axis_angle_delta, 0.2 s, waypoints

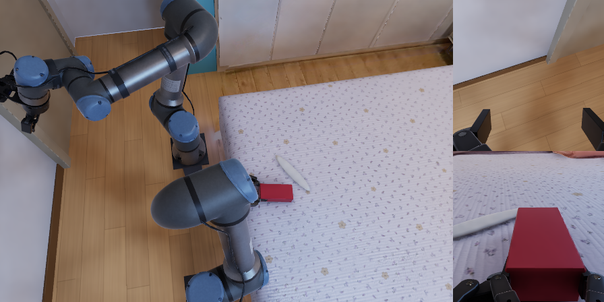R 289 38 32, 94 -17 -30, -18 -98 0, 58. L -480 314 365, -44 17 -88, 33 94 2, 88. Camera 58 -365 1228, 8 46 -88, 99 -17 0

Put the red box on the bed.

right position: 0.0 0.0 -0.5; rotation: -0.94 0.18 -0.28 0.1; gripper: 1.8
left position: 0.0 0.0 0.0; rotation: 0.28 -0.30 0.91 0.1
